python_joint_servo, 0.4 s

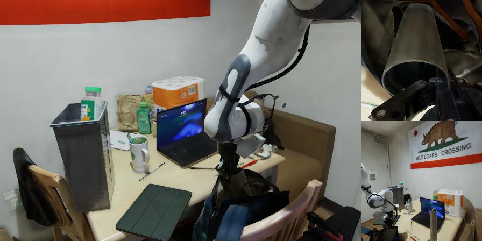R joints 23 17 -20 -142 12 157 -25, 463 1 84, -2 0 -100, -27 96 0, 8. Camera -93 531 621, 80 -48 -36, -53 -85 -4
arm.servo_j([0.394, 0.301, -0.357, -2.481, 0.204, 2.738, -0.436])
arm.gripper.move(0.008)

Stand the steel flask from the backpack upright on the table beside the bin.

arm.servo_j([0.398, 0.291, -0.361, -2.488, 0.198, 2.735, -0.430])
arm.gripper.move(0.000)
